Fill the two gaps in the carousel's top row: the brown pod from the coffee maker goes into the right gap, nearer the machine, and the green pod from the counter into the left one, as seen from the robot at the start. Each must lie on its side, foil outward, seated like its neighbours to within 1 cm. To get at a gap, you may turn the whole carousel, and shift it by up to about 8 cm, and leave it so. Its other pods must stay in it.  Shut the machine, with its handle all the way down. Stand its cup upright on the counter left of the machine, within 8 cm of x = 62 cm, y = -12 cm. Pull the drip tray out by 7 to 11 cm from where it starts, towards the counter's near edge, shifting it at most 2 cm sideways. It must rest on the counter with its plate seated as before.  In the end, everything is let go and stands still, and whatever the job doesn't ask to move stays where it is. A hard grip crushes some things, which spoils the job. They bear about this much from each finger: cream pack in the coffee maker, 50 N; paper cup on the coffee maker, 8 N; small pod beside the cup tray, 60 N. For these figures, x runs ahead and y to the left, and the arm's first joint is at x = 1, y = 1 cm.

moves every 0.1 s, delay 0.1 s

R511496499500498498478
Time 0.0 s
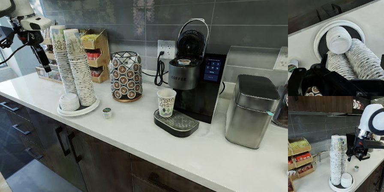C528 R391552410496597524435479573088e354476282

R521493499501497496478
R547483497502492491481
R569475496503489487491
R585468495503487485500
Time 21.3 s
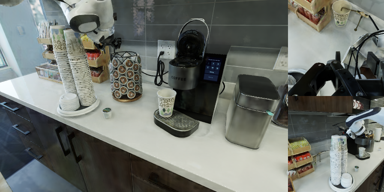C528 R452546466488571569599500516050e386485329

R502500502
R502500502
R501500502
R501500502
R501500502
R501500502
R501500502
R501500502
R501500502
R501500502
R501500502
R502502502
R502504502
R503508502
R504511501
R504513501
R503513501
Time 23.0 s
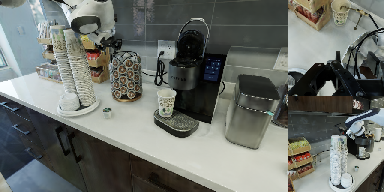C528 R453548466488571569599500516050e387486329

R501512501
R500512501
R499511500
R499512500
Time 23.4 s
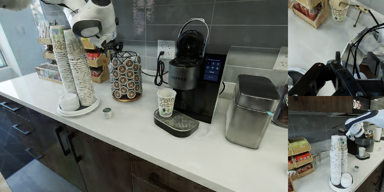C528 R454552467489572568599501515050e387487331

R498510499
R498508498
R499506497
R499504496
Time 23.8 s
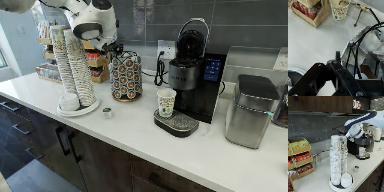C528 R453554467489572568599501516050e388488332

R499502496
R499502496
R499502496502499500460
R499502496502499500460
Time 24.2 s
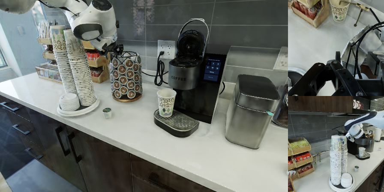C528 R454554467489572568599501516048e388488332

R498502496502499500460
R497501497501499500464
R497500497501500500472
R497500497500500500472
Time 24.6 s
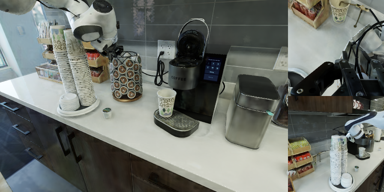C528 R454555467488571570599501516028e388488332

R497500497500500500472
R497500497
R497500497
R497500497
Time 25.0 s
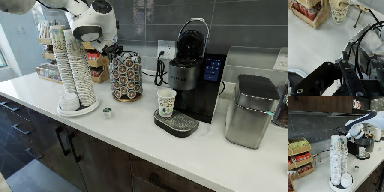C528 R454555467489570570599500516028e388487332

R498500497
R498500498
hold
hold
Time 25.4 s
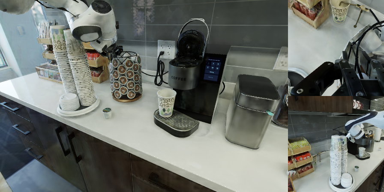C528 R453555467489570570599500516028e388487331

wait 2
R500500498499498500490
R501500496499496500490
R502500490499491500490
R503500485499486500490
R506500482500483500490
